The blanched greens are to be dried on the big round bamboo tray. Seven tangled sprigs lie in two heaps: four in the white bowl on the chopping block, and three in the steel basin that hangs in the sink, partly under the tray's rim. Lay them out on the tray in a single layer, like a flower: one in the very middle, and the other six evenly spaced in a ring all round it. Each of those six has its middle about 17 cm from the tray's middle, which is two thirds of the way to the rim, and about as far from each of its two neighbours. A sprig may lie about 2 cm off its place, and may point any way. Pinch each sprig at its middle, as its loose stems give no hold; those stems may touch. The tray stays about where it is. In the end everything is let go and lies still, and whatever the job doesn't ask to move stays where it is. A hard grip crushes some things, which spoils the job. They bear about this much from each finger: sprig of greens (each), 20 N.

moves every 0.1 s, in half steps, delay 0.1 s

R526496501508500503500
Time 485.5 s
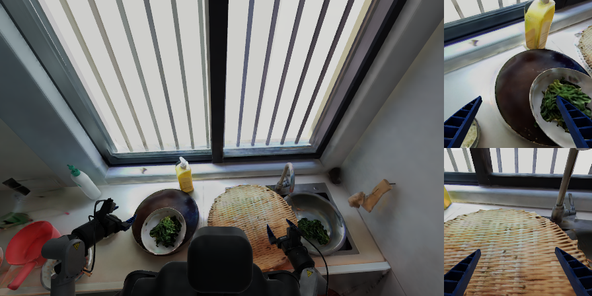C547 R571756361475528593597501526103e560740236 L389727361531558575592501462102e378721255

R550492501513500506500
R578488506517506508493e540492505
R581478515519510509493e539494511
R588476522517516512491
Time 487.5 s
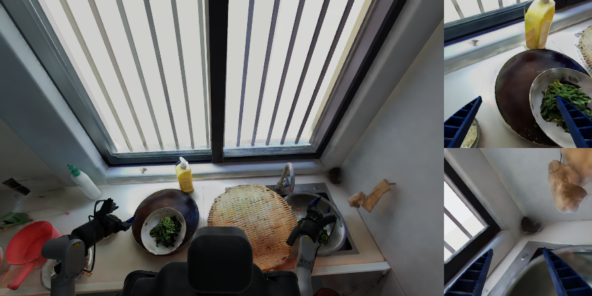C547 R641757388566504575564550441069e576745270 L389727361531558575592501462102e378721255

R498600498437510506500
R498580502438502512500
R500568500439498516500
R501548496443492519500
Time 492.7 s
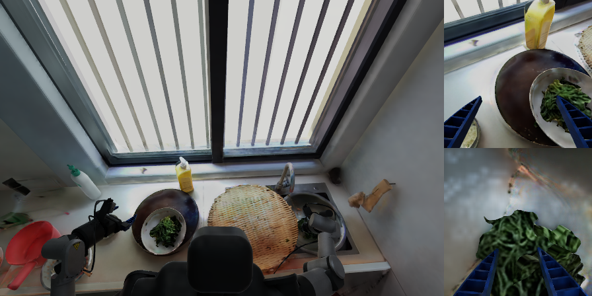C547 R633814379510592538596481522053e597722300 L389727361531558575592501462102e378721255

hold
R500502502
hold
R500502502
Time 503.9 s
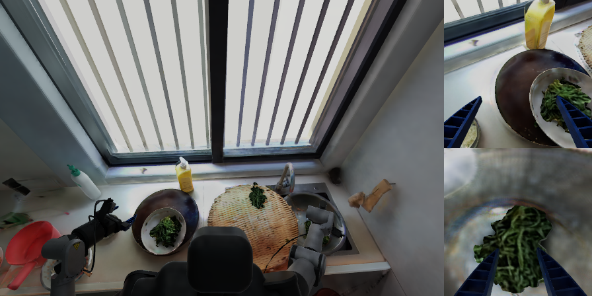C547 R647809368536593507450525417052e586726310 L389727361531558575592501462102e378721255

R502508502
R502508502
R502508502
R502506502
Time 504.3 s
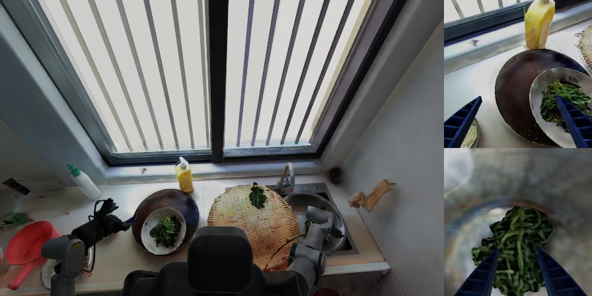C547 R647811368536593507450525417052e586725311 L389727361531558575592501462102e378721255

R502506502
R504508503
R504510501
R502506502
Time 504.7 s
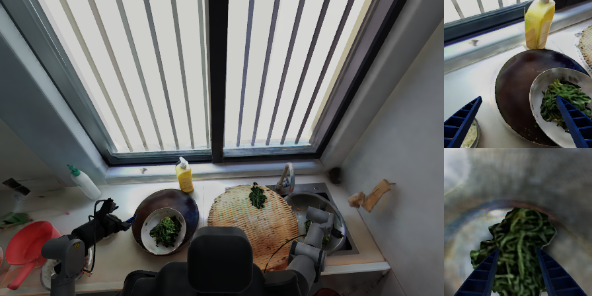C547 R648813368536593507450525417052e586723313 L389727361531558575592501462102e378721255

R500504502
R500502502
R502502500
R502502502
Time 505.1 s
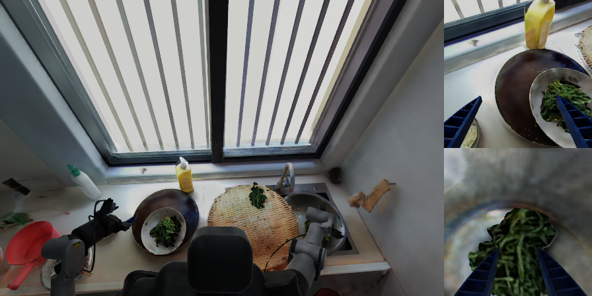C547 R648814369536593507450525417052e586721314 L389727361531558575592501462102e378721255

hold
R500502502
hold
R500502500
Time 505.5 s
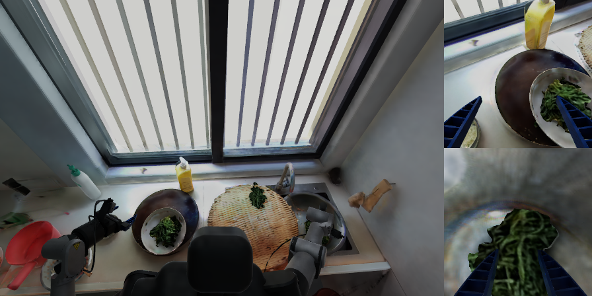C547 R649814369536593507450525417052e586720315 L389727361531558575592501462102e378721255

R500502502
R502502502
R500500502
R498498502e499508494
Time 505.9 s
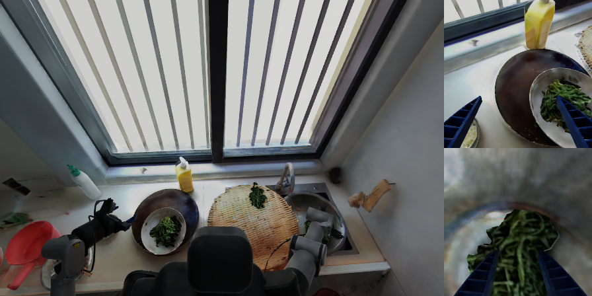C547 R649815369536593507450525417052e586718317 L389727361531558575592501462102e378721255

R498500500500500500495
R496502497500500500495
R498502500500500500490
R498502500500500500490e500500502
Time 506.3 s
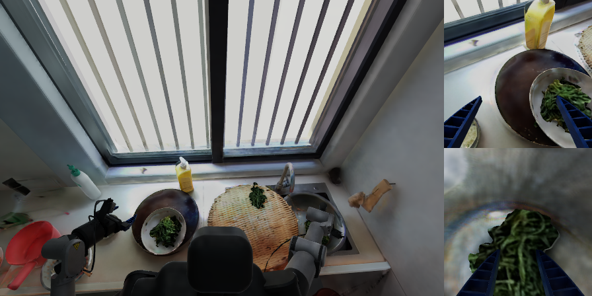C547 R649814369536593507450525417046e586719316 L389727361531558575592501462102e378721255

R500498502500500500490
R502496502500500500490
R500500500500500500490
R502498500500500500490
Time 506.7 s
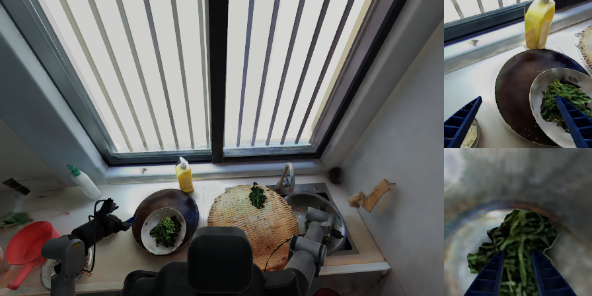C547 R649814369536593507450525417036e586719316 L389727361531558575592501462102e378721255

R500500498500500500490
R500500500500500500490
R500502500500500500495
R498500500500500500495
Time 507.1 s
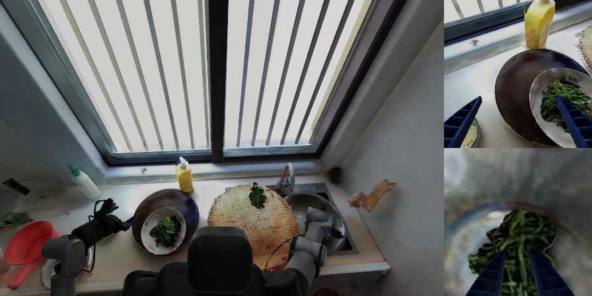C547 R649814369536593507450525417033e586719316 L389727361531558575592501462102e378721255

R500498500500500500495
R500502500500500500505
hold
hold
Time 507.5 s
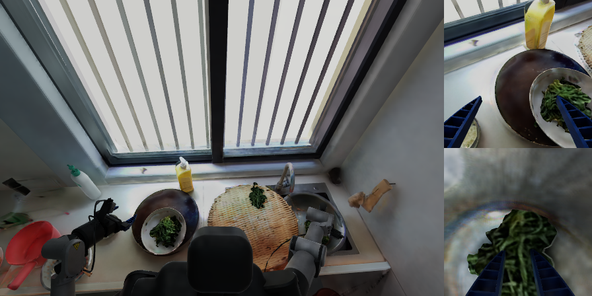C547 R649815369536593507450525417033e586719316 L389727361531558575592501462102e378721255

hold
hold
hold
R498480498
R496460497
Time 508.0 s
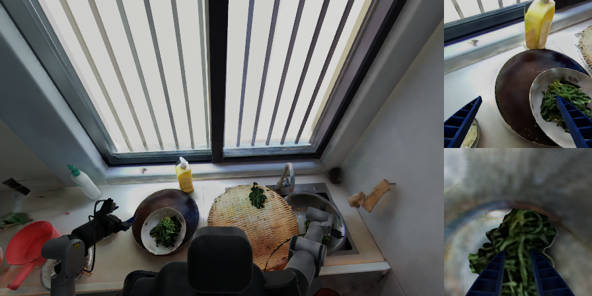C547 R648814369536593506450525417033e586720315 L389727361531558575592501462102e378721255

R485434494498484498500
R472418486493470495500
R457406478489454490500
R445400473485444490500
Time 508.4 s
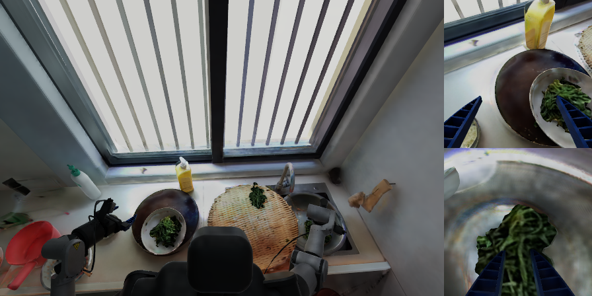C547 R644800366537593507464521409033e587729304 L389727361531558575592501462102e378721255

R440398468483442490500
R441394470485442490500
R431402471485442490500
R421412471483440488500
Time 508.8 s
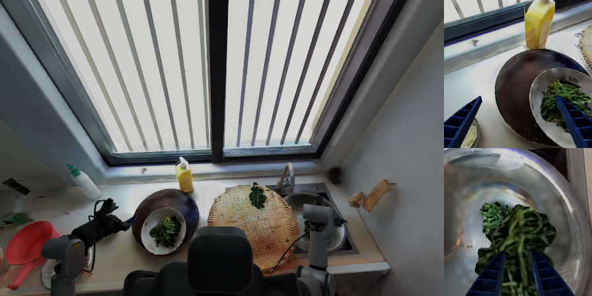C547 R632782361538592511500512401033e590732293 L389727361531558575592501462102e378721255

R401438473483442490500
R402456463480444485500e579398470
R390484465487464490500
R389498467495484493500
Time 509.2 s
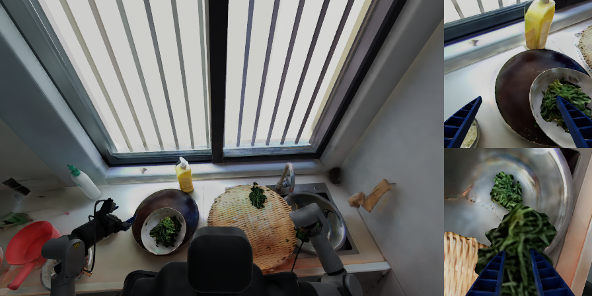C547 R612769355537592516540500408033e604718285 L389727361531558575592501462102e378721255

R381518466498492498500e513452536
R385524469498492498500e503460553
R391530469498492498500
R400530477500492498500
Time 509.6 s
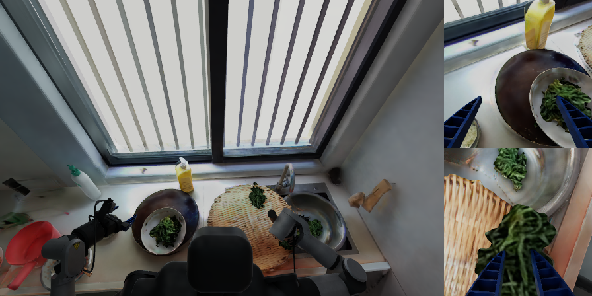C547 R586772347538591516545496411033e607709292 L389727361531558575592501462102e378721255

R427532484500494500500
R453532492500494500500e481504536
R474536497e489500523
R488538500
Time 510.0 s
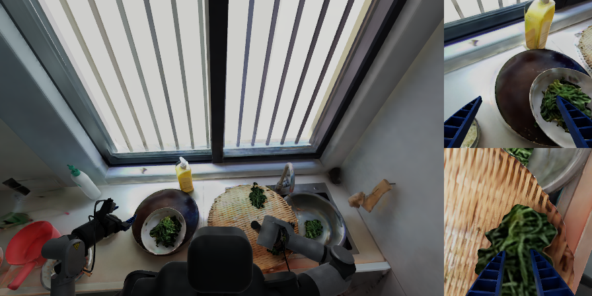C547 R573779343538591517548496412033e603709301 L389727361531558575592501462102e378721255

R496522501
R498508500e499496506
Re501492506
R502498502
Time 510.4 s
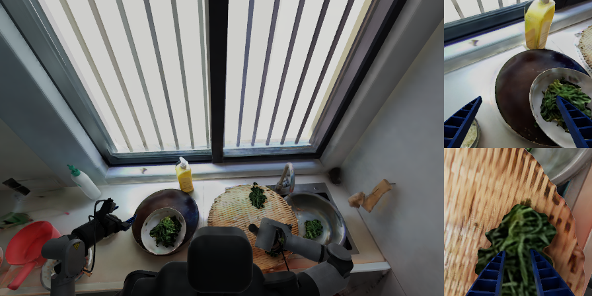C547 R572783343538591517549496413033e603710302 L389727361531558575592501462102e378721255

hold
hold
R500500502500500500514
R500504502500500500513
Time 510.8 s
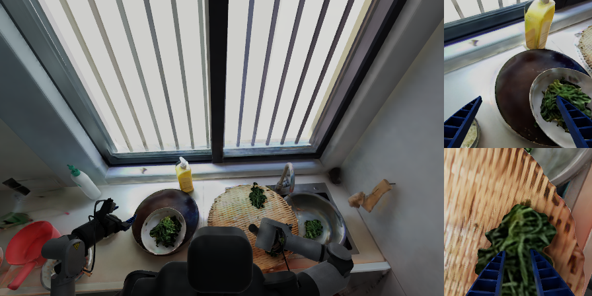C547 R572783343538591517548496413035e603709302 L389727361531558575592501462102e378721255

R500502500500500500508
R500500500e504468519
R500478500e507450523
R506454503
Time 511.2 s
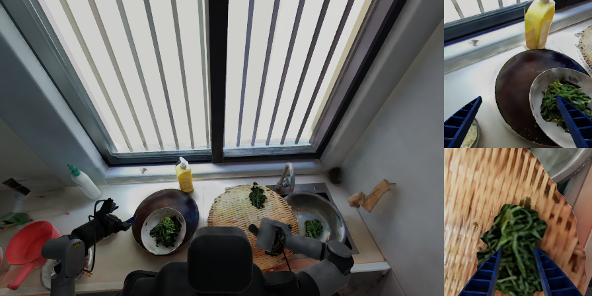C547 R572783343538591516548496412045e604706303 L389727361531558575592501462102e378721255

R528438514502498498505
R555432524502500500505
R589440540e535398462
R609454549e528402455
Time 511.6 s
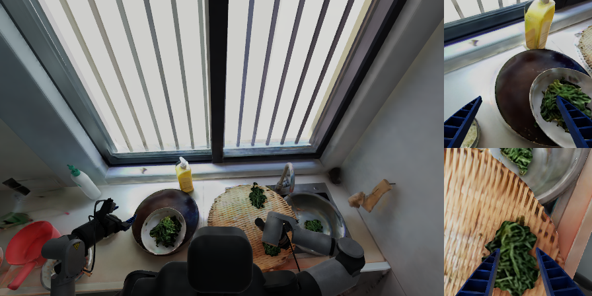C547 R579772345537591516549496413049e608693302 L389727361531558575592501462102e378721255

R624478553
R622498555
R623514547501502496500
R623518545503498496500
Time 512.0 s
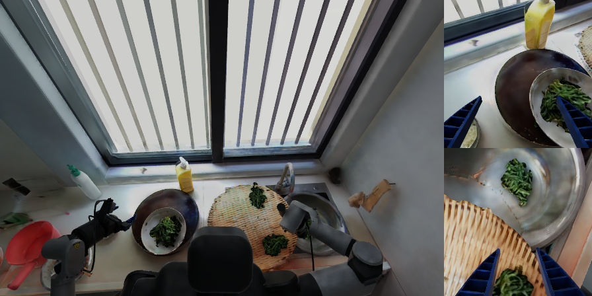C547 R602768357537591518550496413050e611680294 L389727361531558575592501462102e378721255

R625530535505488493500
R625536529508482489500
R616558520508476487500
R607572518510474487500
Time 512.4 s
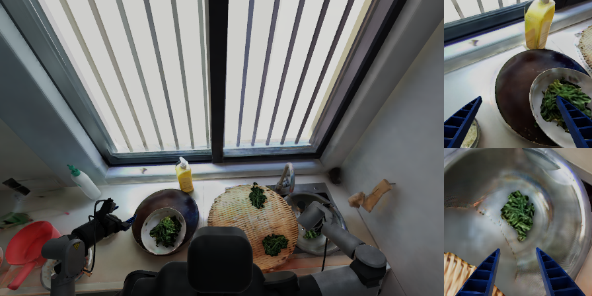C547 R625774366540587528560499420050e612680291 L389727361531558575592501462102e378721255

R568604507508474489500
R534624503508474489500e498592488
R504624497507478493500e491600489
R501610494505484495500
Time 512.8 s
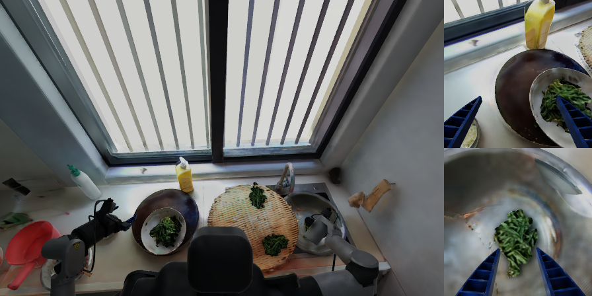C547 R637793371540581543575498434050e612691289 L389727361531558575592501462102e378721255

R502582498502492498500
R502566498
R504532499
R500510500
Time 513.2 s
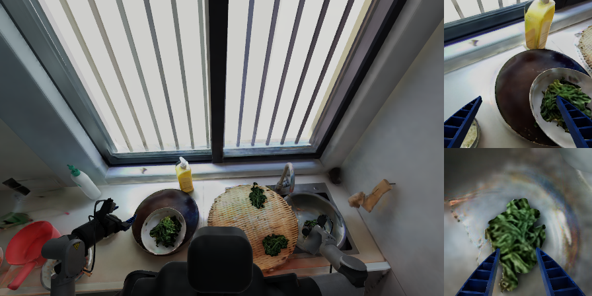C547 R638808370539580546578498437050e610704289 L389727361531558575592501462102e378721255

hold
hold
R505512509
R510526515
R508532517
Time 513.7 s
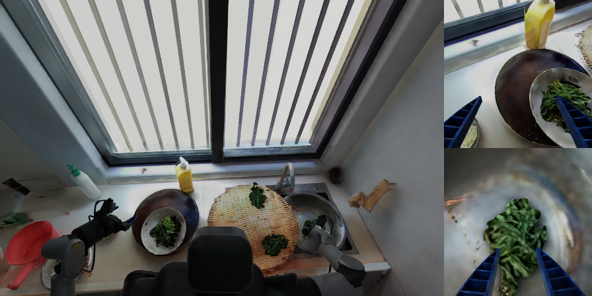C547 R639810372539579547578498438050e609706290 L389727361531558575592501462102e378721255

R510530515
R510526515
R510524513
R503514506500500500495
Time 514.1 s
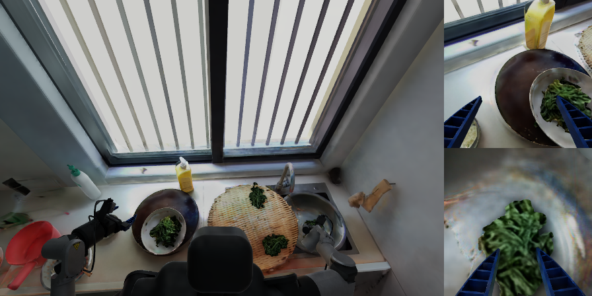C547 R641815374539579547578498438050e606711293 L389727361531558575592501462102e378721255

R500506502500500500495
R498502500500500500490
R498502500500500500490
R498502500500498500490
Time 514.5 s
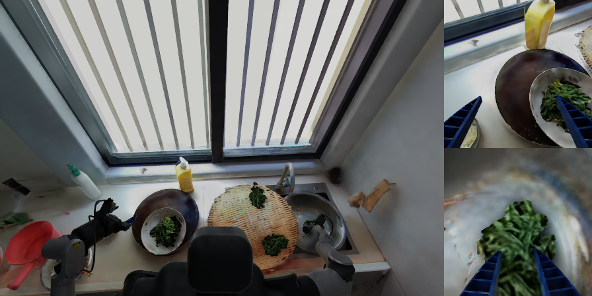C547 R642816375539579547578498438042e604713295 L389727361531558575592501462102e378721255

R498502500500500500490
R498502498500500500490
R500502498498500500492
R500502498500500500493
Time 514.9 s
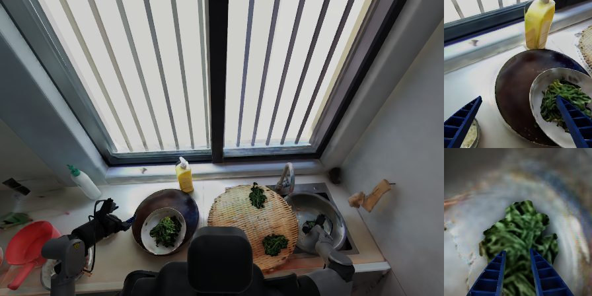C547 R642816376539579547578498438032e604713295 L389727361531558575592501462102e378721255

R500502498500500500495
R498502498500500500505
R498480498
R498458498
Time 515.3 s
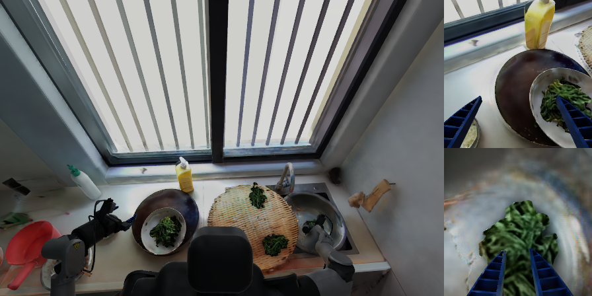C547 R641816375539579547578498438031e605711294 L389727361531558575592501462102e378721255

R500418502503498496500
R496394503503498494500
R489374505503496492500
R483364504505496491500
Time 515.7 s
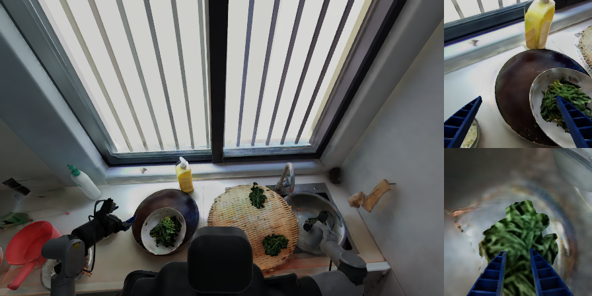C547 R640801374541579547578496438031e610700290 L389727361531558575592501462102e378721255

R471364502506494489500
R462368501506494489500
R423402500505494491500
R392434496505494491500
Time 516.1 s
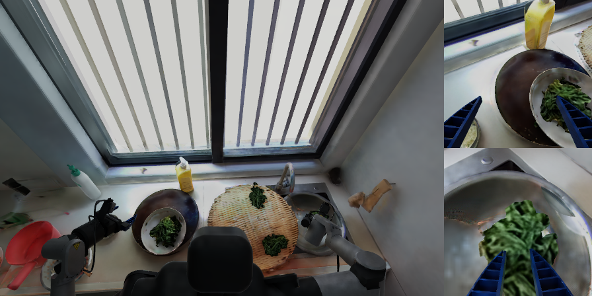C547 R633776374545574550579492439031e614683287 L389727361531558575592501462102e378721255

R366466490505492491500
R362480490507494491500e496570516
R357502497507492491500e482614530
R360514506507492491500
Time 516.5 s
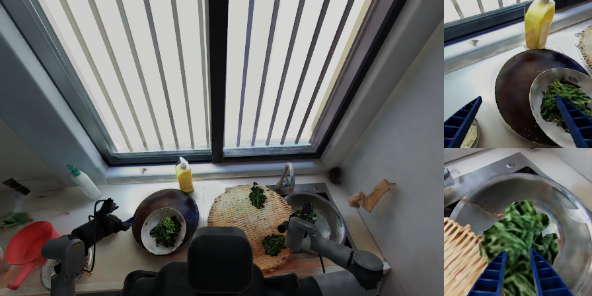C547 R610769371550568553580487441031e612689290 L389727361531558575592501462102e378721255

R382528539505494493500
R404536572505494493500
R442534569507496493500
R461536547505498495500
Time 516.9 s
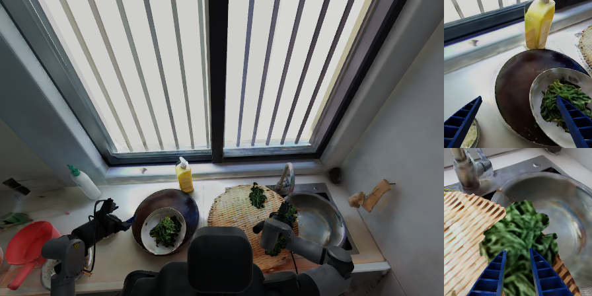C547 R589775379552563558581484444031e603712300 L389727361531558575592501462102e378721255

R485538524
R490538515
R499520506
R502506502
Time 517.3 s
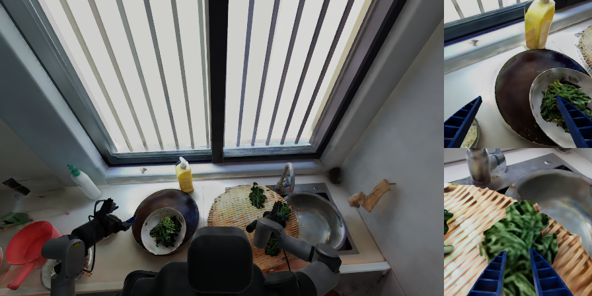C547 R585782383553561559581482445031e597718304 L389727361531558575592501462102e378721255

R503496504
R503496504
R504496503
R502496502
R502496502
hold
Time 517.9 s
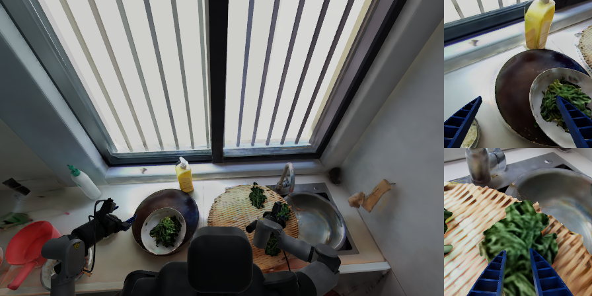C547 R585783383553561559581483445031e596719304 L389727361531558575592501462102e378721255

hold
R500500502500500500514 L514512498496496497460
R500502502500500500513 L529524496491492495460
R500500502500500500509 L555540493481484489464e493472475
L572550491474476484483e485460480
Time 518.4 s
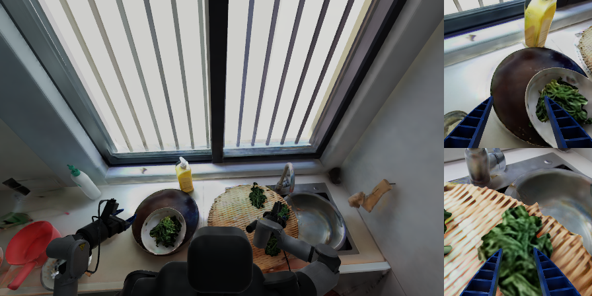C547 R585783383553561559581482444043e596719304 L391729361530560574594497465070e379721254

R497482496 L583568483466472481493
R495466489 L587576481463468477500
R518454474499500504500 L588578475459466474500
R540452459497500506500 L585578471459466474500e469460550
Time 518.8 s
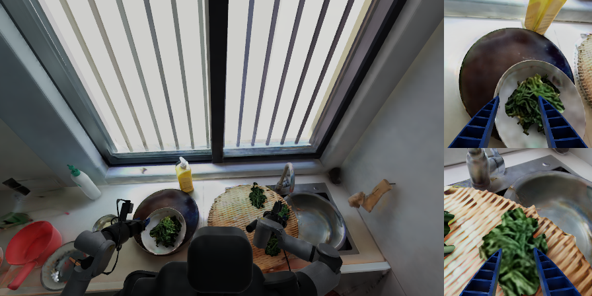C547 R585779382553562559581483444043e599715303 L409743358523573564596474495053e375715255

R578458448493502507515 L570570475464472479500e473464551
R594468446493504509515 L557566479468478484500
R609476466488508513523 L537554495483488492500
R609486484481508520515 L520546505
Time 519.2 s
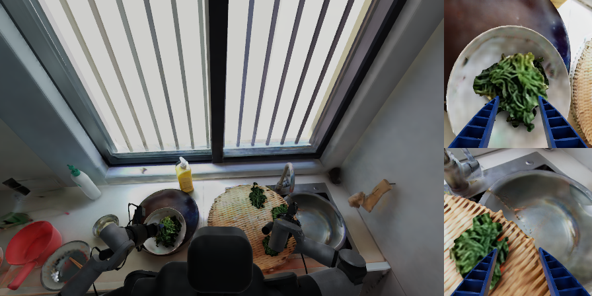C547 R597772373550567556582486444057e609702294 L421756353523583550590462522053e371710264

R602484504478512525522 L508526503
R590490506476514531515 L504508501e508520499
R567490511484512526523 Le508520499
R555486511492508515516
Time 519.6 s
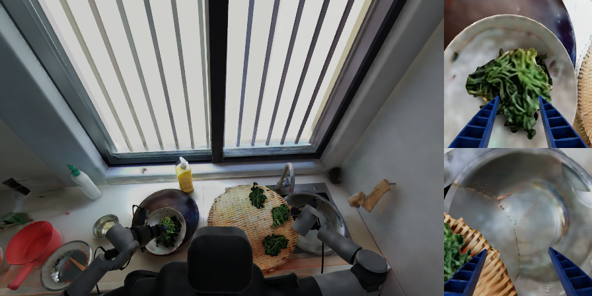C547 R616772371535586538580493441089e613683289 L424762353523584549590462523053e372714266

R527496506495504507509
R513496506e500508500
hold
hold
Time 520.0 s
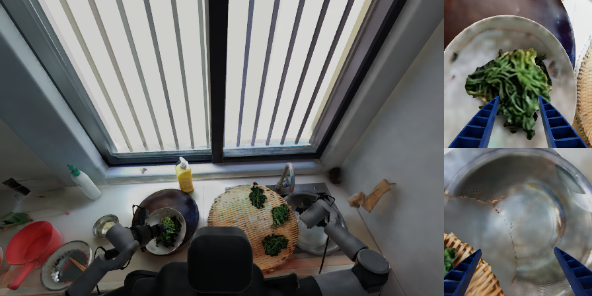C547 R621770372532588535579496439101e613681289 L424762354523584549589462523053e373715266

hold
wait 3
L503514506
L508526515
L514532516
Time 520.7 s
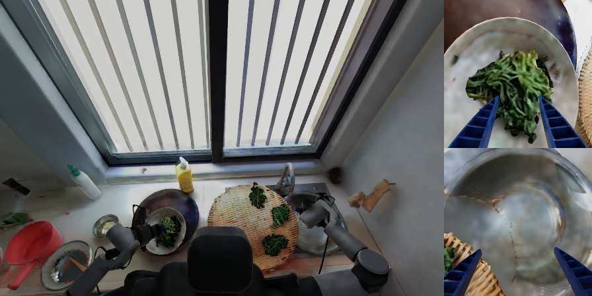C547 R621770372532588535579496439101e613682289 L423763355523584549590462523053e373716267

L514528514e517534512
L510526513e519536509
L510524513
L507516507500500500495
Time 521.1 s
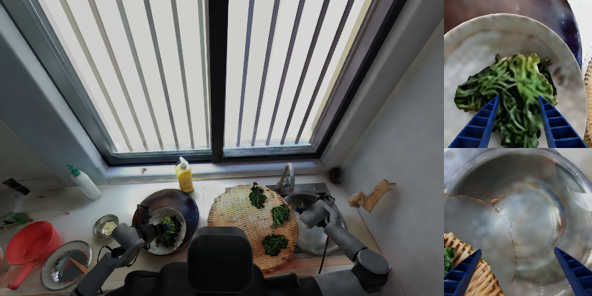C547 R621771372532588534579496439101e613682289 L425768358523584549590462523053e376721269

L506506501500500500495
L502500498500500498490
L502500498500500498490
L502500498500500500490
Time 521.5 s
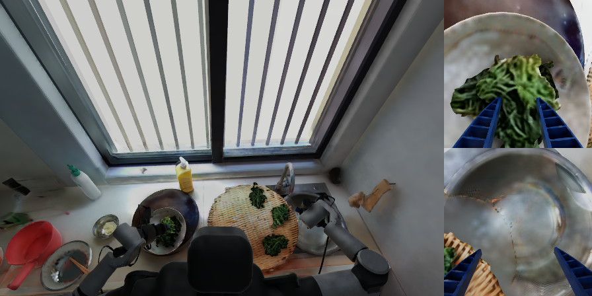C547 R621771372532588534579496439101e613682289 L426770359523584549589462523044e376722270

L504500499500500500490
L504500499500502500490
L500500500500502500490
L500500500500500500492
